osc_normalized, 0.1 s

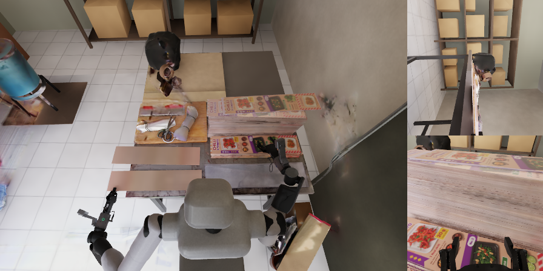R 464 -320 175, 92 27 -28, 28 -96 1, 70. L 259 557 6, 98 -19 0, -1 0 100, 2. Camera -122 25 1222, 52 0 -86, -2 -100 -2

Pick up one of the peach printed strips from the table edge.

[0.000, 0.000, 0.000, 0.000, 0.000, 0.000, -1.00, 0.001, 0.001, 0.003, 0.000, 0.000, 0.000, 1.00]
